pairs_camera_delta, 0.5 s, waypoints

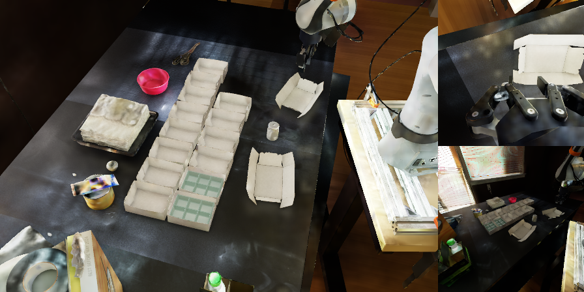R 316 -295 1331, 3 65 76, -54 65 -54, 54. Camera 916, 0 -65 -76

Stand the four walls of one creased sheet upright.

position x=+22 y=+35 z=+18 rotation rx=+0.1 ry=-1.2 rz=+0.7 grip=-1
